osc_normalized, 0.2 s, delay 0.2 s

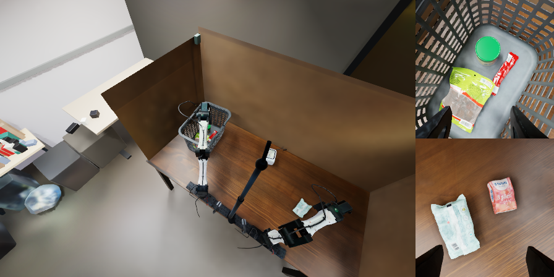R 306 -457 193, 34 -23 -91, -56 -83 0, 75. L 412 518 313, 45 29 -85, 54 -84 -1, 49. Camera -250 27 1274, 46 33 -82, 58 -82 0

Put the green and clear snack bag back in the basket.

done
